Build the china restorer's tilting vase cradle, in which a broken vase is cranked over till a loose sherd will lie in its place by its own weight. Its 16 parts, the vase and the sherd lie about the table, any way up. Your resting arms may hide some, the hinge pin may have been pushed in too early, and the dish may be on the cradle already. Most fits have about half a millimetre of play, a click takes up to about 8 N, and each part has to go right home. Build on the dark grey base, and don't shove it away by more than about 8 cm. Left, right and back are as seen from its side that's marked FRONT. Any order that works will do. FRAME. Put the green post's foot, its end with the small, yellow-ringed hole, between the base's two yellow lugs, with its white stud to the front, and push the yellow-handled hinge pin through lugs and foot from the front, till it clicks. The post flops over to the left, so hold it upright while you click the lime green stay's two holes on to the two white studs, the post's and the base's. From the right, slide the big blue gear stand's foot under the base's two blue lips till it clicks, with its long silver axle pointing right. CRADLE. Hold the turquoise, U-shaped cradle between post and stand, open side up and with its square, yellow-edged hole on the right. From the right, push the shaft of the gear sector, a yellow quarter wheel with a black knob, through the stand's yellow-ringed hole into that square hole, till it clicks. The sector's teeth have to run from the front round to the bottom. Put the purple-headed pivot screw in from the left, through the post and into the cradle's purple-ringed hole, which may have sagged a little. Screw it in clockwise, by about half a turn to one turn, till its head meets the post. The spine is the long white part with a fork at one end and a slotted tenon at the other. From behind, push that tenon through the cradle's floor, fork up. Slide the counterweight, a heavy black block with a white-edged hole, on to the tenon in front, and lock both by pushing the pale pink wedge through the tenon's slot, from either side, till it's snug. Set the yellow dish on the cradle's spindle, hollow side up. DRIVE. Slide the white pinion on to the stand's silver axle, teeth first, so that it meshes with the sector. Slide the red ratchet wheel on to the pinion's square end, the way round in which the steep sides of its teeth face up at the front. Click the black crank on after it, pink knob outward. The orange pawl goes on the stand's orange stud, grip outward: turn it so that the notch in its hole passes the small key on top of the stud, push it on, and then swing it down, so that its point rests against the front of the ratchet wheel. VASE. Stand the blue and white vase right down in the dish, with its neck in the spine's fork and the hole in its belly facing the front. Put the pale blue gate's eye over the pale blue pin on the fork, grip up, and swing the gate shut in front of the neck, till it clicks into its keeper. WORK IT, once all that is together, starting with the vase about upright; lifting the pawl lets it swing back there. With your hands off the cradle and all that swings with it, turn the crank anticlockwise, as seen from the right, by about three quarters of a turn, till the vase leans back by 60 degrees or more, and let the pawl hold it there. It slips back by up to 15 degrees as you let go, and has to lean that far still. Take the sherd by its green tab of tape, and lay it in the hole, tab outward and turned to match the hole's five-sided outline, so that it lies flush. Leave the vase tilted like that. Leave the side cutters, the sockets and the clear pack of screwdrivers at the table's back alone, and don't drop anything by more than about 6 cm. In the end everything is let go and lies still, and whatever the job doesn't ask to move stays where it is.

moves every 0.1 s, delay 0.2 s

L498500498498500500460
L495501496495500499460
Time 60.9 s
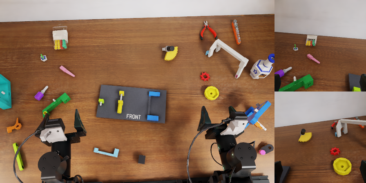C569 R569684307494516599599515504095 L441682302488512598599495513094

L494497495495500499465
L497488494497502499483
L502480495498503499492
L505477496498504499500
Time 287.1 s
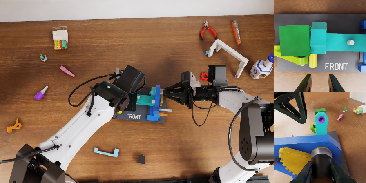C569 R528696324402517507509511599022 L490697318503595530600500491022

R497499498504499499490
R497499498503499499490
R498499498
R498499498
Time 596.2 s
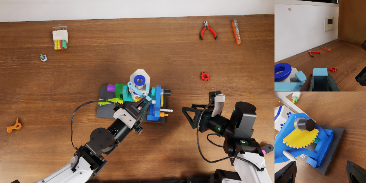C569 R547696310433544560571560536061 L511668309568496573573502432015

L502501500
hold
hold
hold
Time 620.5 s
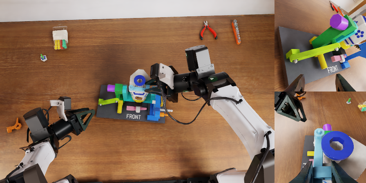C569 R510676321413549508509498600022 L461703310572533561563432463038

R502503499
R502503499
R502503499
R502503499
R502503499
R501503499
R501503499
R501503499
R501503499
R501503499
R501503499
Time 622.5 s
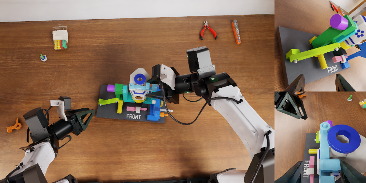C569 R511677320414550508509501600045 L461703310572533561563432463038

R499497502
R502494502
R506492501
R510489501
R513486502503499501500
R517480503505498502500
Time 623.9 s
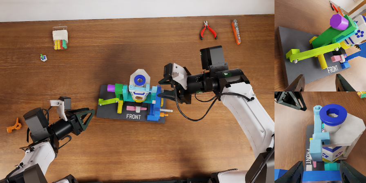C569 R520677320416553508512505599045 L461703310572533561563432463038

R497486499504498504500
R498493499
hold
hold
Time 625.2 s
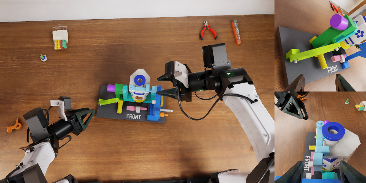C569 R519670319413548508509500600045 L461703310572533561563432463038

R479441481497490504500
R474443475496488505500
R474447474495488505500
R491456484497492505500
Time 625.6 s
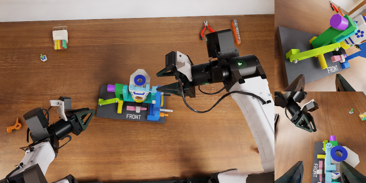C569 R516650314412547501503503600045 L461703310572533561563432463038

R508460495501496505500
R522482511505500504500
R528502523509503503500
R530518528508504501500
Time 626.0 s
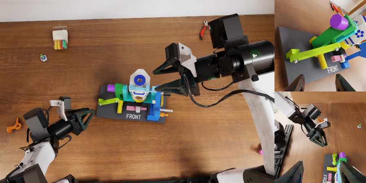C569 R515632308410542495496502600045 L461703310572533561563432463038

R520519520504502500500
R514532517
R511543516497499500500
R512552520496500501500
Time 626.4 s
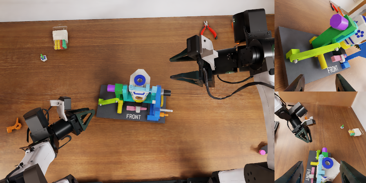C569 R524632315409541506502489599045 L461703310572533561563432463038

R505556515493498501500
R497556507490496502500
R491557503489495502500
R492543501490496502500
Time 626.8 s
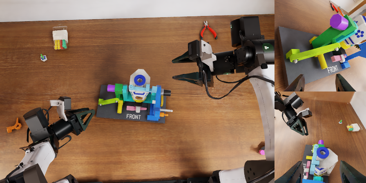C569 R527644320409541506502489599045 L461703310572533561563432463038

R489543496489496502500
R486545493489495502500
R485549490487495502500
R488544490487495502500
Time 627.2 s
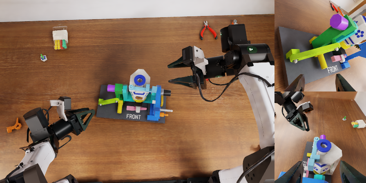C569 R525655322408539502499492600045 L461703310572533561563432463038

R487537492488497501500
R486532494490497501500
R486529493490498501500
R488528493488499500500
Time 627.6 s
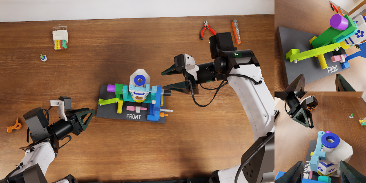C569 R522664321408538497495496600045 L461703310572533561563432463038

R490526493488499500500
R491525493488499500500
R492525493489499500500
R492526492489499500500
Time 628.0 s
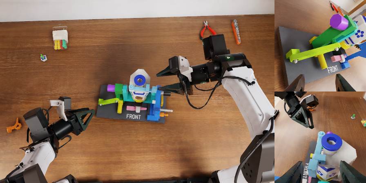C569 R519667322407538496494496600045 L461703310572533561563432463038

R491525492489499500500
R493523492489499499500
R495521491489499499500
R497520492490499499500
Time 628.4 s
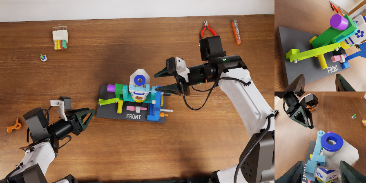C569 R517670322407537496494497600045 L461703310572533561563432463038

R497519492490499499500
R497519492491499499500
R497519492491499499500
R498515493492499499500
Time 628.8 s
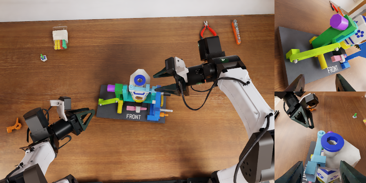C569 R516670322407537495494499600045 L461703310572533561563432463038

R499508496495499500500
R499503497
R499501498
hold
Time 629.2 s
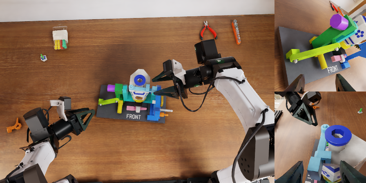C569 R516675320408537492494505600045 L461703310572533561563432463038

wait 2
R498501500
R495503500
R493503499
R493503500
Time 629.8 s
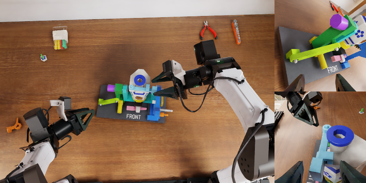C569 R515675320408537491493506600045 L461703310572533561563432463038

R493502501
R493502501
R493501501
R494501500
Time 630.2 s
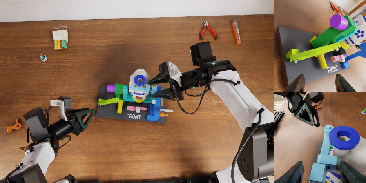C569 R513677319407536490492507599045 L461703310572533561563432463038

R496500500
hold
R500501501501502497492
R501501502502502497492
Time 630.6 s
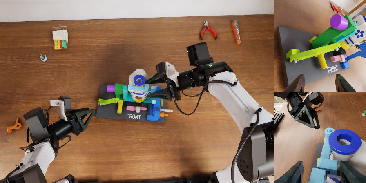C569 R511677319407535490492507599045 L461703310572533561563432463038

R502501502502502497490
R503501503502502497493
R503500503502502497490
R502500504502502498493
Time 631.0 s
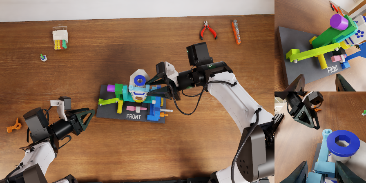C569 R511677319407535490492508599033 L461703310572533561563432463038

R503500504502502498490
R503500504502501498493
R503500504501501498487
R503500504502501498487
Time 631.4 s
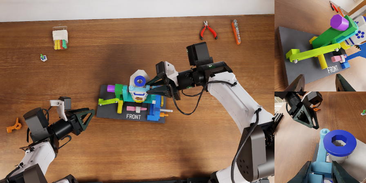C569 R510677320407535490492507599025 L461703310572533561563432463038

R503499504502501498488
R503499504502501498490
R503499504502501498490
R502499505502501498490
R502499505
